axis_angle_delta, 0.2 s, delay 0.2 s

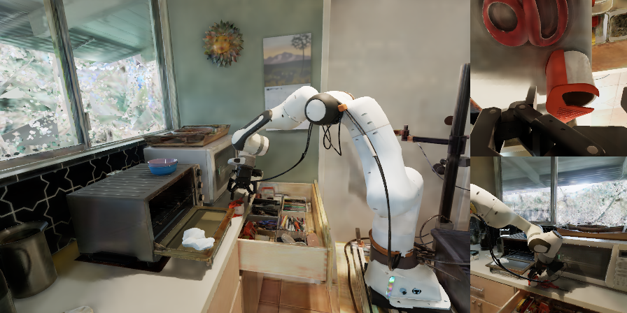R 579 -189 288, 4 47 -88, -99 11 2, 88. Camera 206 789 757, 36 -91 -23, -93 -36 -5

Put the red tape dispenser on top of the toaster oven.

position: 0.4 0.9 -1.5; rotation: -0.30 -0.79 -0.53 1.4; gripper: 8.9
